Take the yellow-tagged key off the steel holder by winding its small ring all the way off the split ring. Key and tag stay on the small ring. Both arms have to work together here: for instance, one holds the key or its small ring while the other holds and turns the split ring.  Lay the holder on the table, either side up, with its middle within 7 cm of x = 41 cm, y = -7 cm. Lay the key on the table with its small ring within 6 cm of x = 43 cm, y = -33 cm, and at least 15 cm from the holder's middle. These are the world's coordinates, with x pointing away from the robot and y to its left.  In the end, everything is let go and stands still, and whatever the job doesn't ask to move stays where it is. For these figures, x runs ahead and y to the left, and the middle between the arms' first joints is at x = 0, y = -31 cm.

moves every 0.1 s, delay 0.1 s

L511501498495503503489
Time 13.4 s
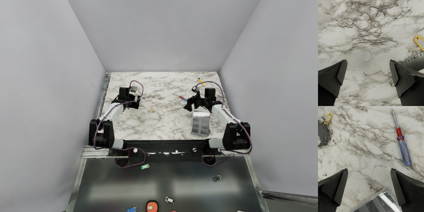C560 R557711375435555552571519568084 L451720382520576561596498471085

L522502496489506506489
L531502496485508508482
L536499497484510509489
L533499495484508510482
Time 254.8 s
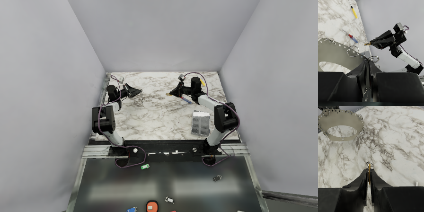C560 R523696392409520536540524588003 L468688391583501555518405474003

R497538509501506491498 L465511495498494503498
R496538512503506491498 L464512494498494503498
R496531512503505492498 L471510494498495502498
R496534511504506492498 L468511493498494503498
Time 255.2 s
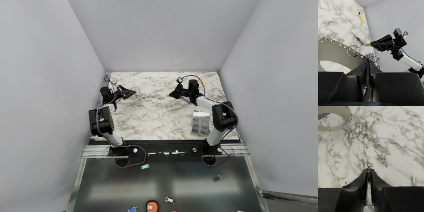C560 R522704393413526541546519587003 L456690391578504562523406477003

R495533513504506492498 L470512493498495503498
R496528511504505493498 L476510493498496502498
R496528511503505493498 L475510494498496502498
R497525510504505493498 L479510494497496502498
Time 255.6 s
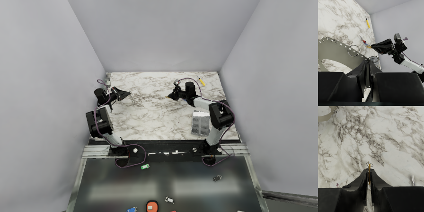C560 R521711395416531546551514585003 L447693390573506568528406479003

R497524510504505493498 L480510494497497502498
R496524508503505494498 L481508494498496501498
R497522508502504494498 L485506495499497501498
R498520507502504495498 L488504495499498501498
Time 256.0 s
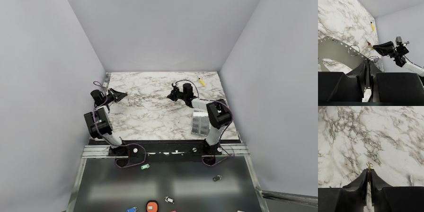C560 R519715397420533550555508583003 L440695390569509571531407482003

R498518507502503495498 L490504495
R498515506502503496498 L492504495498499500498
R498515505502503496498 L493503496499498500498
R498516505502503495498 L492502496499498501498
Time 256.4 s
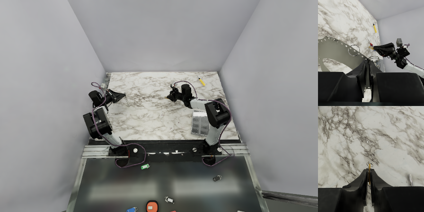C560 R519717398423535553558504581003 L437696389567511573533407483003

R498516504502503495498 L492502496499497501498
R498516503501502496498 L493502497
R499514503501501497498 L496502498
R500512503 L498503498
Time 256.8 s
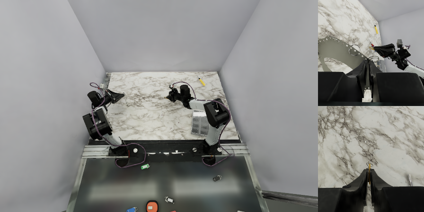C560 R518719398426536556560501580003 L435696389566511575534408483003

R500512503 L498503498
R500512502 L498503499
R500512501 L498502499
R500510501 L498502499
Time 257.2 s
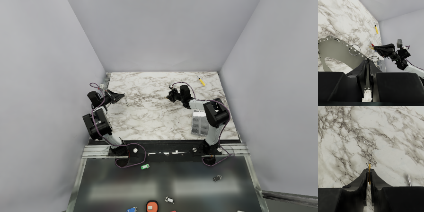C560 R518720399426537556561500580003 L435697389565511575534407484003

R500505500
hold
hold
hold
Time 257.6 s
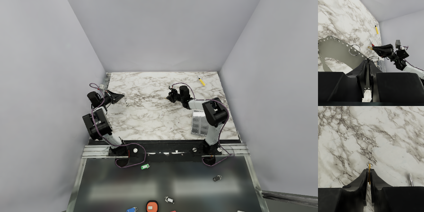C560 R518722399426538556560500580003 L434697388565512575534407485003

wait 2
R500501500 L502502501
R500502500 L502505501
R499503500 L504509502
R499505500 L505512503
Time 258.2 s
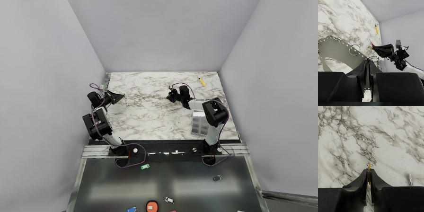C560 R518722399426537556560499580003 L434698388565512575534407486003

R499508500 L507516506
R500510500 L509520509
R500511500 L515521512498501504498
R499510501 L521519514495501508498
